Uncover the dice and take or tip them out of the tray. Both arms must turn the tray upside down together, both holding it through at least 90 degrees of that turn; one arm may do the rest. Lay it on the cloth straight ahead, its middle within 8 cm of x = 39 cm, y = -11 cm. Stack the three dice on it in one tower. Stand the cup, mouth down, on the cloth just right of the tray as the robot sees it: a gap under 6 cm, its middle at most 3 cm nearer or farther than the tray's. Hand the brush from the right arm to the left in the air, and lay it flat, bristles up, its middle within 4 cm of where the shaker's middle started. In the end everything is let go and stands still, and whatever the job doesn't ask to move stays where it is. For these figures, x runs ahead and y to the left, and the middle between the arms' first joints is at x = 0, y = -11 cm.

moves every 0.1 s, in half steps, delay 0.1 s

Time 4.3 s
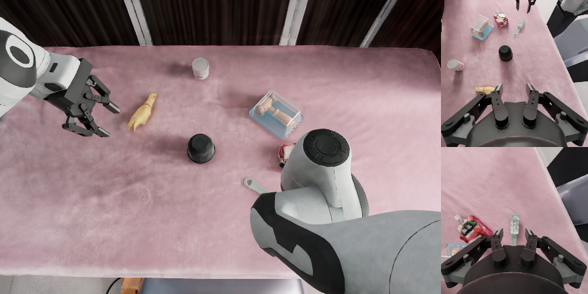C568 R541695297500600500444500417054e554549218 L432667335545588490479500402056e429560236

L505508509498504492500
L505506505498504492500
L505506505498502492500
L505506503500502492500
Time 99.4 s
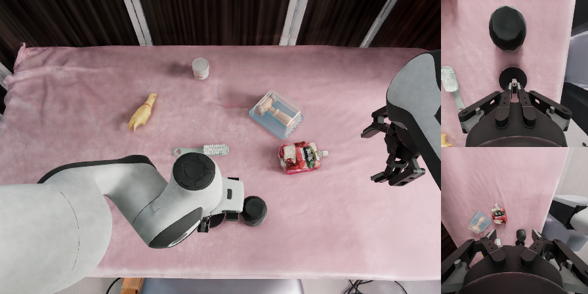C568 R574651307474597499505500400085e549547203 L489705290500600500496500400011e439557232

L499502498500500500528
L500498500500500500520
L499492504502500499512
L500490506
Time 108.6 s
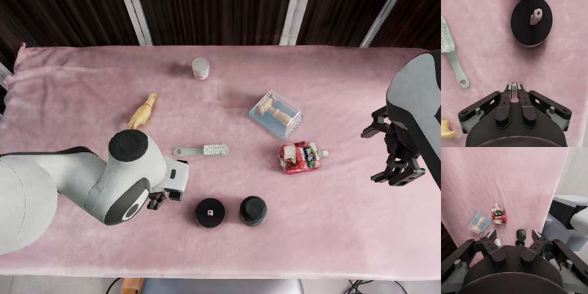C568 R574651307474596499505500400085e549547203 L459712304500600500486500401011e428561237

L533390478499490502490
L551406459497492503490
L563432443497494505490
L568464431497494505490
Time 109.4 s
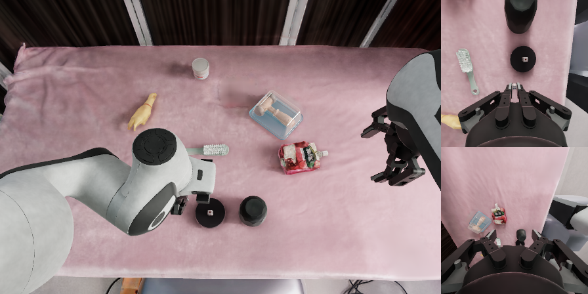C568 R574651307474596499505500400085e549547203 L475698298501600501493501400011e435554226

L542498459497494503490
L536498465
L520498474
L514498477
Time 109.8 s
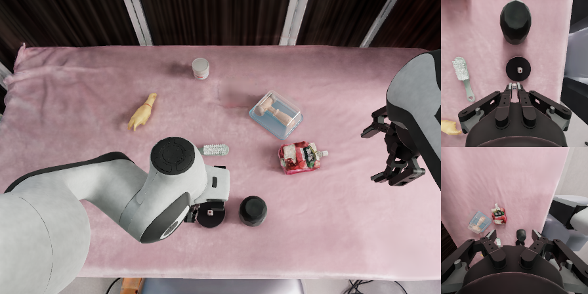C568 R574651307474596499505500400085e549547203 L483698294501600501496501400011e438554225

L510500478
L510500478
L512502478
L514502477
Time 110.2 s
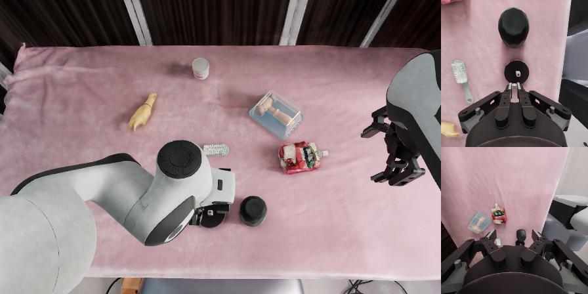C568 R574651307474596499505500400085e549547203 L485698293501600501496501400011e438554225

L514504477
L511504480
L506504484
L501502487
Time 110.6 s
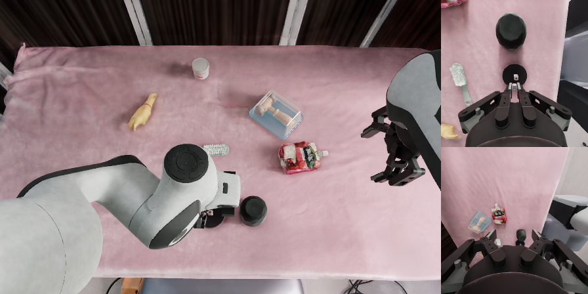C568 R574651307474596499505500400085e549547203 L487699291501600500496500400011e439554225

L497502488
L497502490
L497502490
L498500492
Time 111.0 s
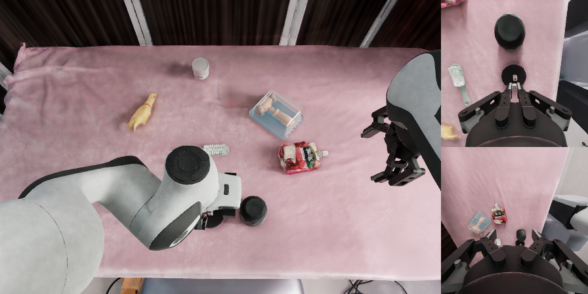C568 R574651307474596499505500400085e549547203 L487699291501600500496500400011e439554225

L499500496
hold
hold
hold
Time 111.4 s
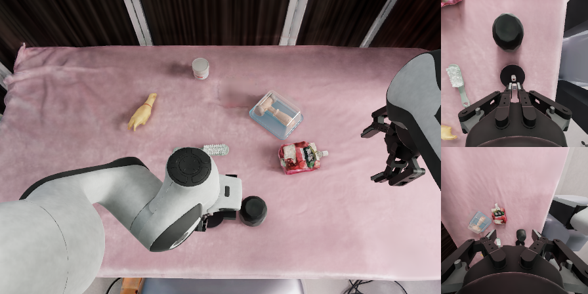C568 R574651307474596499505500400085e549547203 L488699290500600500496500400011e439554225

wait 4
L499498502
L499498502
L505500503
L511502503
L517504501
L519508501
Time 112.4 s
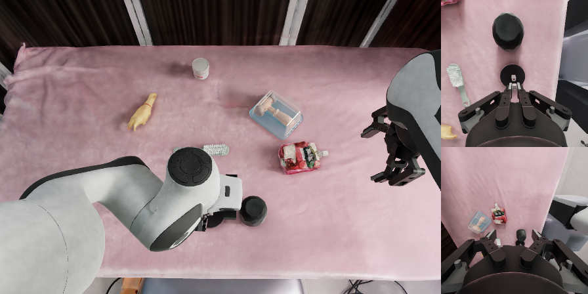C568 R574651307474596499505500400085e549547203 L488699290500600500496500400011e439554225

L520514498
L520520498
L520524498
L516524499
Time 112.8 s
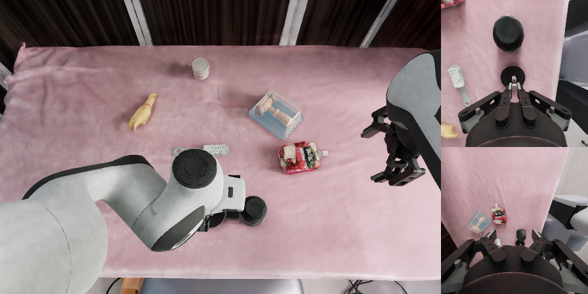C568 R574651307474596499505500400085e549547203 L489699290499600501496501400011e440554225

L513520503
L511518503
L511514503
L511514503
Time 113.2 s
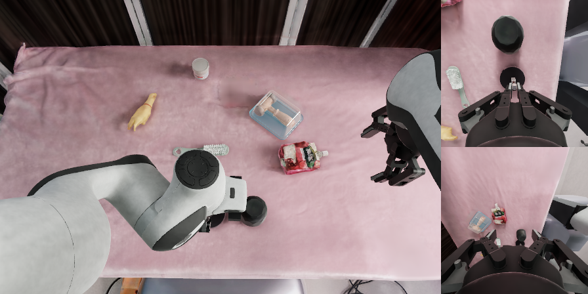C568 R574651307474596499505500400085e549547203 L489700290499600500496500400011e440555227

L511514503
L511512501
L509510502
L505506503
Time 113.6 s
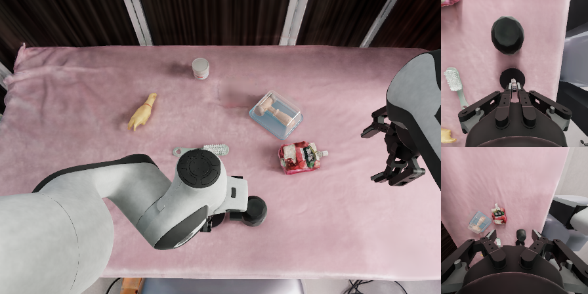C568 R574651307474596499505500400085e549547203 L490701290499600500496499400011e440556228

L503502503
hold
hold
hold
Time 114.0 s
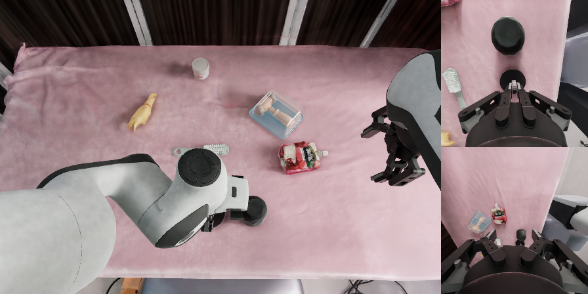C568 R574651307474596499505500400085e549547203 L491702290500600499496499400011e440556229

hold
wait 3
L497498497
L497498497
L497498497500500500529
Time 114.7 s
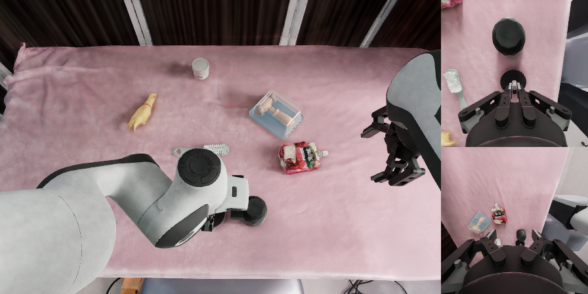C568 R574651307474596499505500400085e549547203 L491702290500600500496500400011e440556229

L497498497500500500529
L497498497500500500528
L498498499500500500520
L498498499500500500511
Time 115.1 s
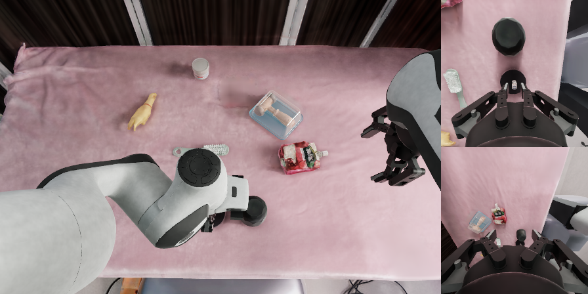C568 R574651307474596499505500400085e549547203 L491702290500600500496500400029e440556229

hold
hold
hold
hold
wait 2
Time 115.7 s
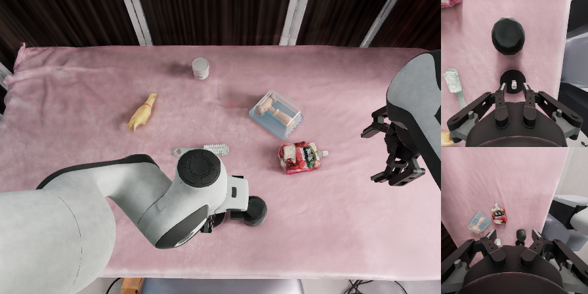C568 R574651307474596499505500400085e549547203 L491702290500600500496500400040e440556229

hold
hold
L500482500
L500466500
L499446498
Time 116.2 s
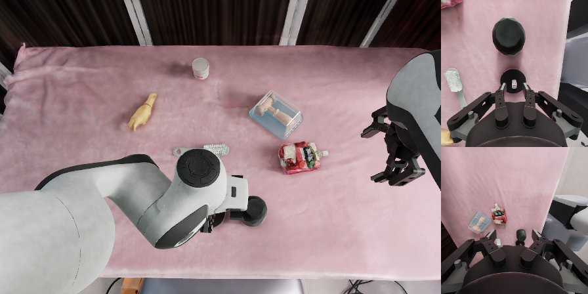C568 R574651307474596499505500400085e549547203 L491701290500600500497500400040e440555228

L495432495
L483412492
L475398493499504504500
L464380491499504504500
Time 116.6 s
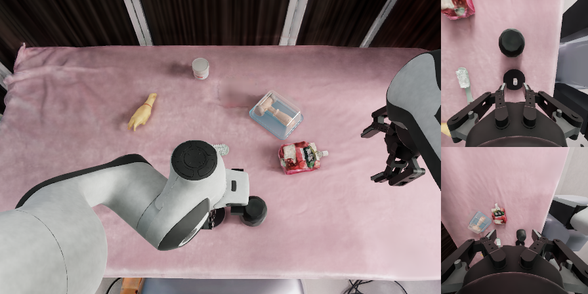C568 R574651307474596499505500400085e549547203 L491692291502600500498500400040e441552219

L457368489499504504500
L461382486499504504500
L467400486499504504500
L479436485499504502500
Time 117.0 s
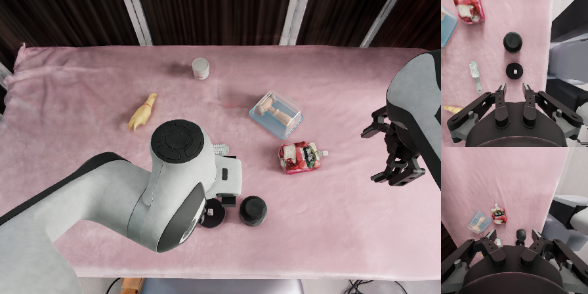C568 R574651307474596499505500400085e549547203 L487677291501600500499501400040e444548204

L488468487496504501500
L494490487494504500500
L499500490494504500500
L502500491493504498500
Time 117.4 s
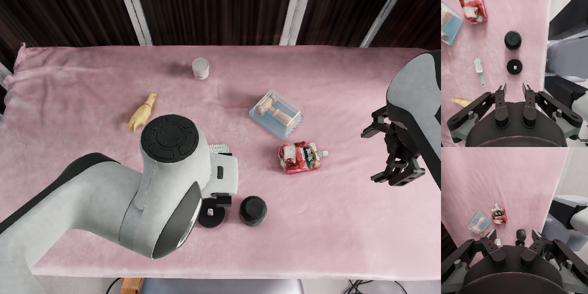C568 R574651307474596499505500400085e549547203 L484669291499600503498503400040e445547194

L504498493493504498500
L505498495495504497500
L506496498
L508496500
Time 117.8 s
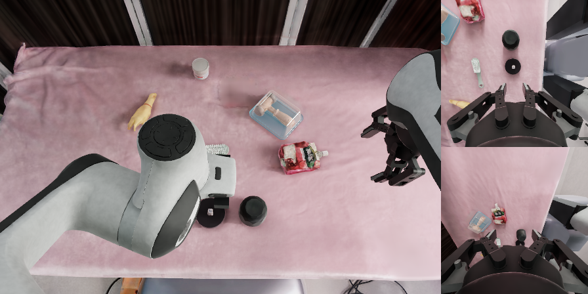C568 R574651307474596499505500400085e549547203 L484670290500600500497500400040e445547194

L509496502
L509496502
L504498501
hold
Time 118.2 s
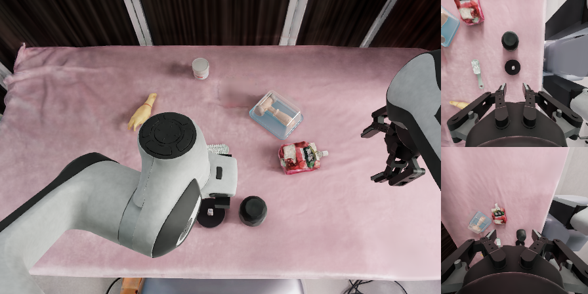C568 R574651307474596499505500400085e549547203 L484669289500600500496500400040e445547194

hold
hold
hold
hold
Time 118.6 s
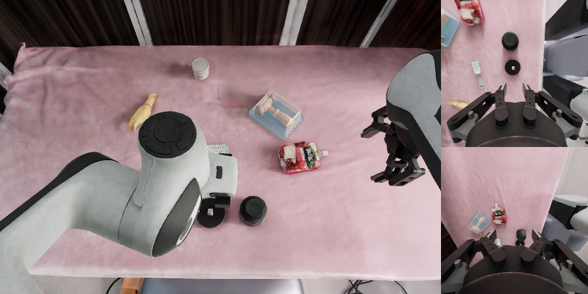C568 R574651307474596499505500400085e549547203 L484669290500600500496500400040e445547194

hold
hold
hold
hold
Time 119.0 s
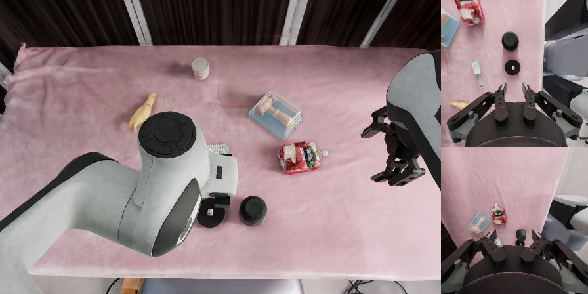C568 R574651307474596499505500400085e549547203 L484669290500600500496500400040e445547194

hold
hold
hold
hold
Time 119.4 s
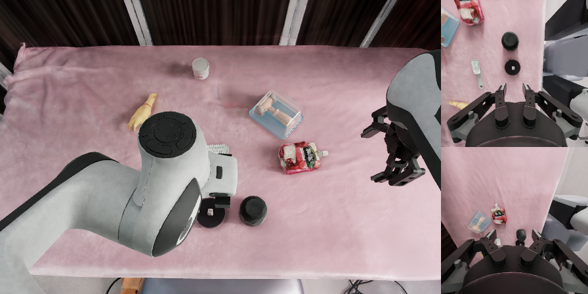C568 R574651307474596499505500400085e549547203 L485669289500600500496500400040e445547194

done
